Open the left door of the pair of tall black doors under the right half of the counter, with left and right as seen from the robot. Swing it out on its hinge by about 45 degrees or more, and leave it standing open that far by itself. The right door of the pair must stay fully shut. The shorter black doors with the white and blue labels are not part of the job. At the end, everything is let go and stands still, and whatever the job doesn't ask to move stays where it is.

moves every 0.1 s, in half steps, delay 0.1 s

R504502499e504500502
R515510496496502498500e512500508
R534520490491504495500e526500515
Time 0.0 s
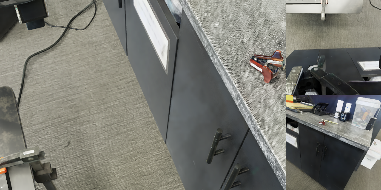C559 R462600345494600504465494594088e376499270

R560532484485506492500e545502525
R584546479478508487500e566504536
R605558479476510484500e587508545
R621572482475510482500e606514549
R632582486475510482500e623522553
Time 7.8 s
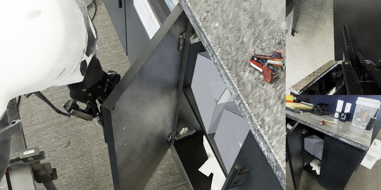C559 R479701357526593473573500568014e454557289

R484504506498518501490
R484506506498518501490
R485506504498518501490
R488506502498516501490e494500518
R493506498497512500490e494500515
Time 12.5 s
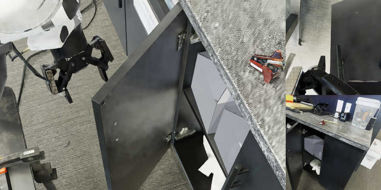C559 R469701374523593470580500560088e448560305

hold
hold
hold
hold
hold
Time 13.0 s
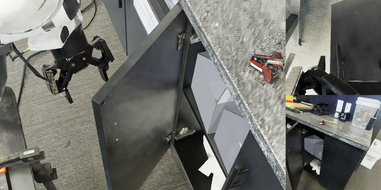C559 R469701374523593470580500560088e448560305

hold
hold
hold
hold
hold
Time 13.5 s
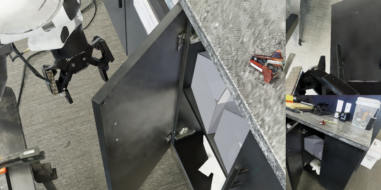C559 R469701374522593470580500560088e448560305

done
